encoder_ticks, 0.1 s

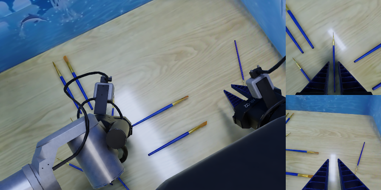R joints 43 -31 3 -138 -19 29 -84, 267 -279 111, 81 12 -57, 14 -99 -1, 23. L joints -58 36 -77 -104 34 66 32, 356 13 34, 36 -23 -90, -53 -85 0, 22. Camera 149 30 874, 26 -14 -95, -48 -88 0
2537,1691,2085,474,1830,2373,1095,23,1388,2463,1174,862,2431,2797,2408,22

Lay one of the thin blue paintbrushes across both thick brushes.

2537,1691,2085,474,1830,2373,1095,22,1400,2450,1163,890,2416,2777,2411,22
